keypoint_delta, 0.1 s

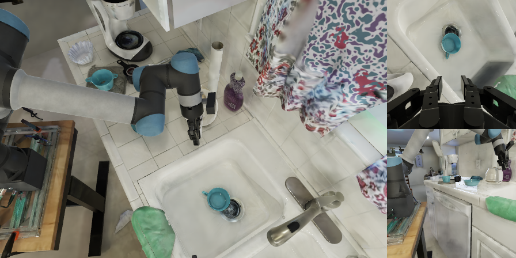R 16 798 386, 14 90 -41, -12 -39 -91, 30. Camera 948, 0 88 47, 100 -1 0

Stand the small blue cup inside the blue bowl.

R555511454494502507501509514
